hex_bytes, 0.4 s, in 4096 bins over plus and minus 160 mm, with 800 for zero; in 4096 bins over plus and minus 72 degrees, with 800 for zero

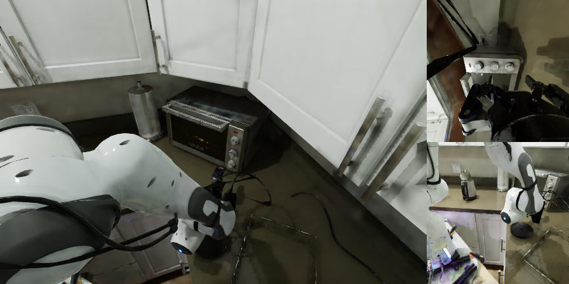R 43 618 577, 40 8 91, -1 100 -8, 88. Camera 726, 0 61 79, 100 0 0

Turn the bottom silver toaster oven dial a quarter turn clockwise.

done
